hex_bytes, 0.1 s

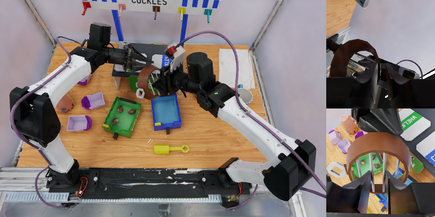R -11 588 408, -77 34 53, 62 23 75, 25. L -41 569 474, 95 31 10, 21 -82 54, 16. Camera 855, 1 89 46, 100 -2 0

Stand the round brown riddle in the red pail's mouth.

7FC7FD7FE800800800DE58038037FA7F67FC7FBFFF
